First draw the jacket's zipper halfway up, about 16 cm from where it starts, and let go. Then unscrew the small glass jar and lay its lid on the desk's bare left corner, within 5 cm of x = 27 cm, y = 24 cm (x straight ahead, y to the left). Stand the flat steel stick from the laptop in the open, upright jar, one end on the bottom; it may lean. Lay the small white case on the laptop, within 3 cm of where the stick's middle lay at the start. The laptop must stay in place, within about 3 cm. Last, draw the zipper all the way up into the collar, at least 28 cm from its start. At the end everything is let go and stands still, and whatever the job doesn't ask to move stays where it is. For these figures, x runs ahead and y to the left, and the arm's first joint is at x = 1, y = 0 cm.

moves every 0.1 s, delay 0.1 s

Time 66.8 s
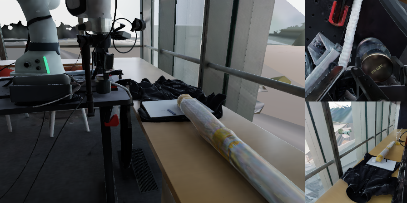C518 R451541454500600500562501421048e398380481

R503512499
R504511497
R504510496
R505508495
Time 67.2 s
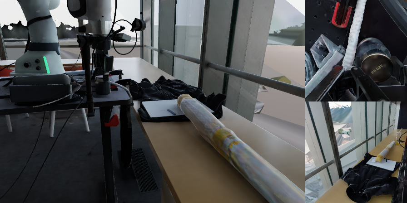C518 R450543455499600501561502421048e401380482

R505507494
R505506494
R505505494
R505505494
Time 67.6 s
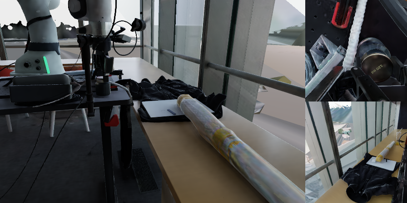C518 R450543455498600501561502421048e402381482

R505504494
R504504494
R502503495
R500502496
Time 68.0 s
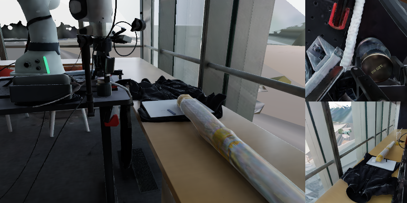C518 R451544454500600500562500422048e404381483

R499501498
R498501500
R498501500
R498501500
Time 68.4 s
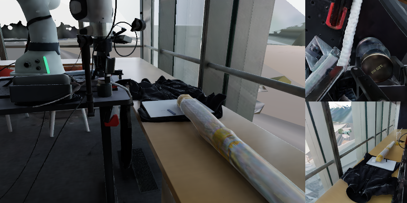C518 R452544454500600500562500422048e405382482

R498501500
R498501500
R498501500
R498501500
R498501500500500500514
R498501500500500500509
R498500500500508500509
R500499500500515500500
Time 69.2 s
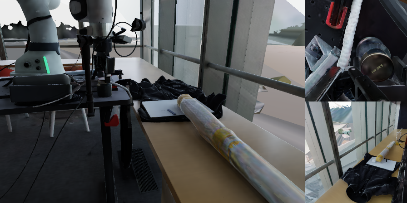C518 R451545453500600500562500422056e405382482

R502496501500524499500
R505494501500530499500
R505493501500529499500
R506493503500527499500
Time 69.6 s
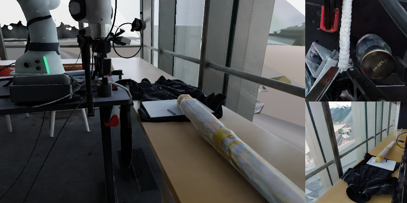C518 R450545452499600499544500410057e406382482

R506493504501518499500
R506494505501511499500
R505494506501506499500
R505494506501504499500
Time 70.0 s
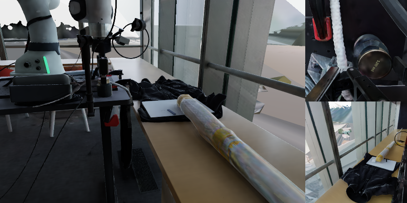C518 R451545452499600499529499404057e406382482

R505494506501503499500
R505494506501503499500
R504494505
R503495505
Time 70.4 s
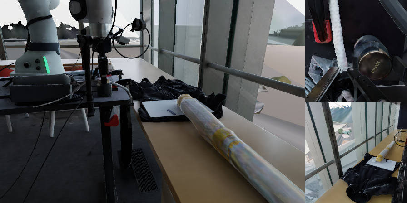C518 R451545452499600499527499404057e406382483

R501495504
R500497503
R499498501
hold
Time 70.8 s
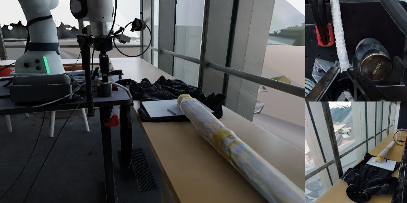C518 R452543453500600500525500403057e404381483

R498501500
R498501500
R498501500
R498501500
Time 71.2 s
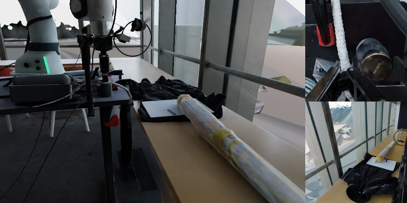C518 R452543454500600500526500403057e404381483

R498501499
hold
hold
hold
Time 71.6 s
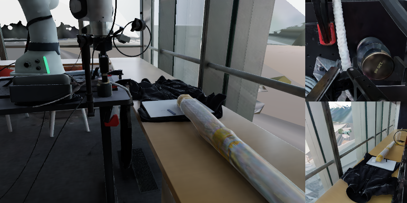C518 R452543454500600500526500403057e404381483

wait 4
R501500498500500500460
R501500498500500500460
R501500498500500500460
R501500499500499500460
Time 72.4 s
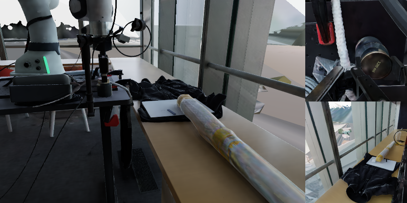C518 R452543453500600500526500403049e404381483

R497504500500499501460
R493507502501499502460
R489510503501499504490
R484513504501499505490
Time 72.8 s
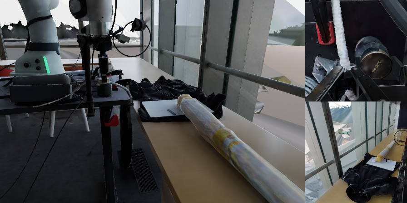C518 R451543453500600500526500403049e404381482

R482514505501499505490
R480516506502499506490
R480516506502488506490
R480516506502477506490
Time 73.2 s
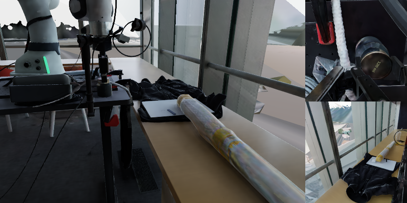C518 R451543453500600500527500404049e403381482

R480516506502465506490
R480516505502457506490
R480516505502454506490
R480516505502455506490
